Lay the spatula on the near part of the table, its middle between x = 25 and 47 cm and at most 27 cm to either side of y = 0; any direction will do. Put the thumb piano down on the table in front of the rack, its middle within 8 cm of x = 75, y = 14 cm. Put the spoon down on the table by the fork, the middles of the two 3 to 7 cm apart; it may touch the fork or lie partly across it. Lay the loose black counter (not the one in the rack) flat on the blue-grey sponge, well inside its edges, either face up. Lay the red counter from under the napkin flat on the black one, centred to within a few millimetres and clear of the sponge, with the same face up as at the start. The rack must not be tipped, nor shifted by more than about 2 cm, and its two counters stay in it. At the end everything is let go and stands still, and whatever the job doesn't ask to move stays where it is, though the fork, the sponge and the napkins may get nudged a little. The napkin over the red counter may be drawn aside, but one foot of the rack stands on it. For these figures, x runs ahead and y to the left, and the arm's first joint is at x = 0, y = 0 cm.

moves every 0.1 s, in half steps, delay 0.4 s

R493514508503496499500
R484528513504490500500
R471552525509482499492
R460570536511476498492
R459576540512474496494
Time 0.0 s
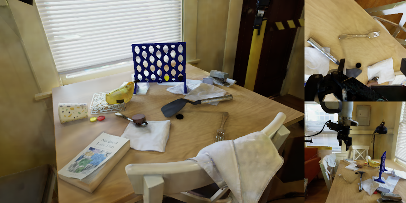C528 R581532414481596481458474413089e671441338

R460582545513472494494
R458582548515470495494
R455580551515468493494
R461560545513474494500
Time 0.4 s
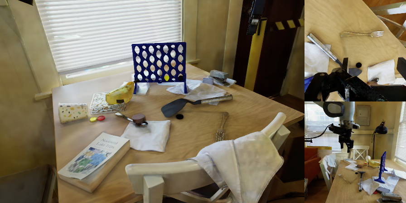C528 R577538416482597482464477410080e667441342

R459560546513472494494
R457562550513472494494
R453570555515468495494
R459558546512474496500
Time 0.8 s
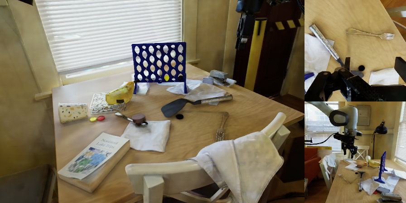C528 R572551421486598485475482405074e658440349

R456564548511474494493
R456566549511472494494
R452572552514468492495
R459560546511474494500
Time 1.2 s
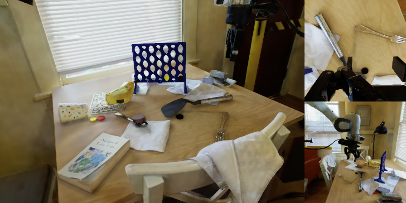C528 R567560426489599489487488402068e648441356

R456564548511472494494
R454568549511472494494
R450574554511468494495
R458560544508474495500
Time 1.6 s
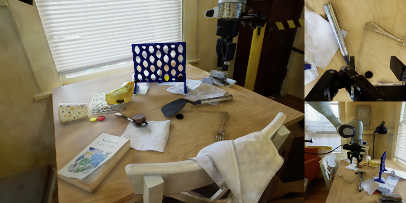C528 R562570430493599492498492400061e639443362

R458566542508476495500
R464566540508478495500
R467564537508480497500
R472550530506484496500
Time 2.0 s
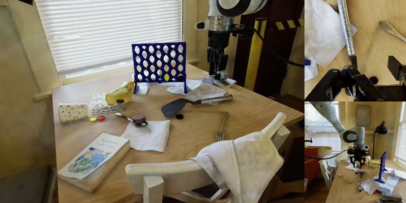C528 R557579435497600496511496401055e629448368

R478544524505488498500
R483536521504492500500
R487532517504494500500
R488528515502494501500
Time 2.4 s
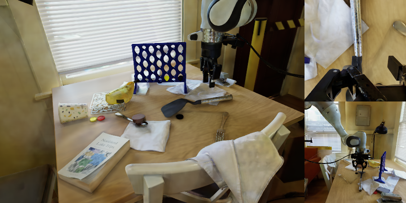C528 R553589439499600498519498402055e622453373

R489526513502494501500
R489518513502494501500
R489518511
R489518511
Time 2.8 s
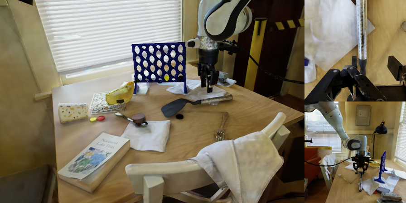C528 R552595440500600499521499402055e618456375

R491518512
R491516512
R491512512
R490506509
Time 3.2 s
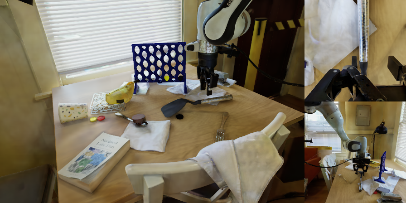C528 R552598440501600499522499402055e616457377

R490502509
R490500509
R492500510
R492500510
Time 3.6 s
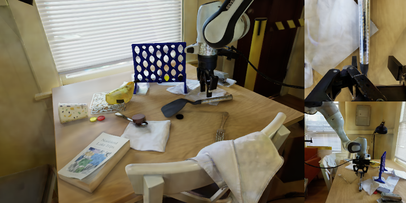C528 R552600440501600499522499403055e615458377

R493502508
R495502507
R499502504
hold
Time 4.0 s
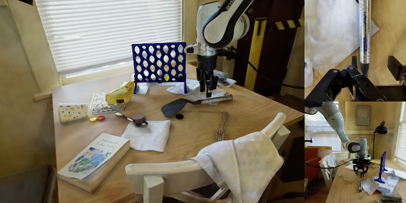C528 R551600441501600499523499403055e615459377

hold
hold
hold
R496510500
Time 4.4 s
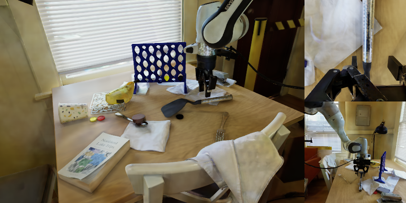C528 R550600441500600500524500403055e615459378

R490522503
R490534503
R490542503
R495544502
R495544502
R497538503
R497532501
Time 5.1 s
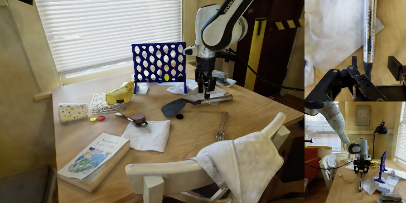C528 R550602442500600500524500403055e613461379

R497520501
R496510500
R496502500
R496498499
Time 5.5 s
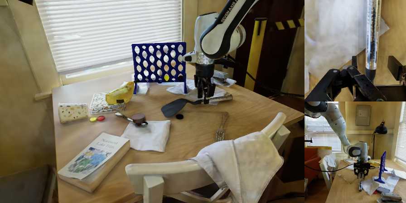C528 R549609442501600500525500403055e610464381

R498498499499502502460
R499500497499502502460
R499500497499502502460
R499500497499502502460
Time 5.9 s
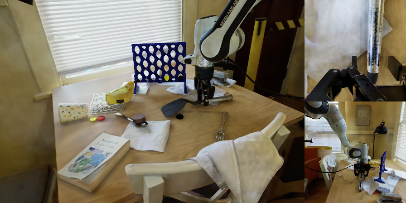C528 R549611442501600500525500403055e609465382

R499500497500502500468
R501500498500500500479
R501500498500500500481
R501500498500500500481
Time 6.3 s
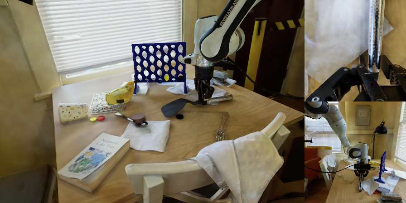C528 R549611442500600500524500403027e609465382

R501500498500500500481
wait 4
R503482499
R503466497
R520436497500488500490
R537408497500478500490
R564408494499464497490
R591418492498454495490
R607440489498448495490
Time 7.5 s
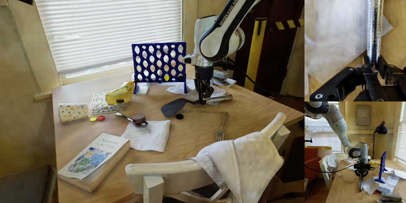C528 R548610442500600500524500403019e610464382

R612460487500444496490
R609474484500444496490
R603478483501442496490
R597478488503442497490
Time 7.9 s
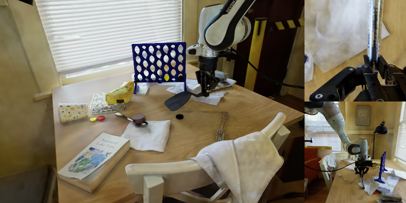C528 R553601444498600501540501408019e616459379

R594478489503442499490
R593478491503442499490
R595478493504442500490
R593480492504442500490
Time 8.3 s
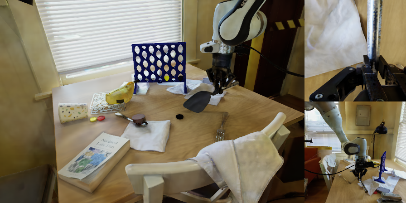C528 R568600443499600499563499423019e624454379

R593484492504444500490
R585498492504448500490
R573508494504454500490
R554508493504464500490
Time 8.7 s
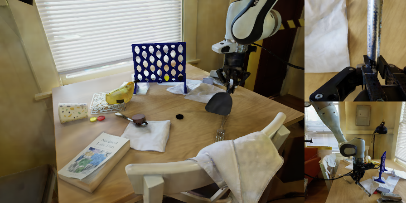C528 R580600442500600498582499443019e629452378

R533514493503476499490
R517516496503486499490
R509520499503492499490
R506522502503494499490
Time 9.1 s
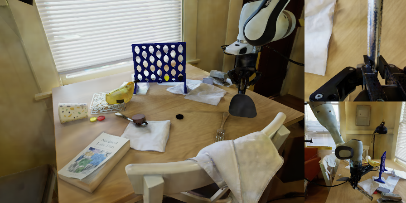C528 R592602442499600499594500465019e634450378

R507522505
R507516505
R504512506
R504512506
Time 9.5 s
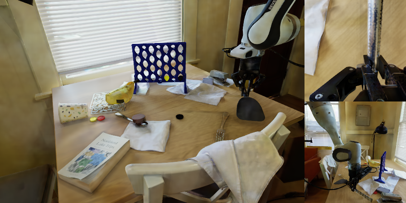C528 R594605441499600499596501471019e634451379

R502514505
R502512507
R502506507
R502502507
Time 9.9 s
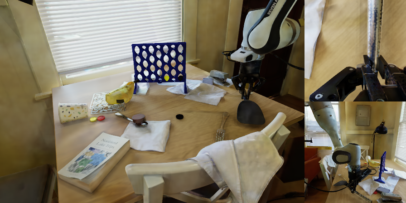C528 R595608440499600499596500471019e632452381

R501498509
R501496509
R501496509
R501496509
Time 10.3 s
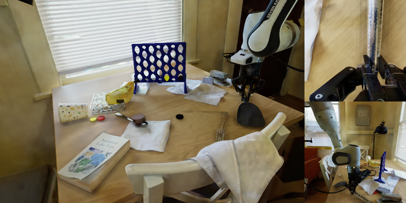C528 R595610440499600499596500471019e632453383

R502496507
R500496504
hold
hold
hold
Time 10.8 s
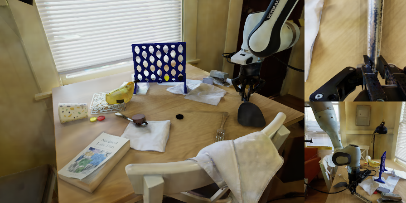C528 R595610441500600500596500473019e632453383

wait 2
R499498497501502498523
R499498497501502498523
R499498497500500500523
R501500498498500499515
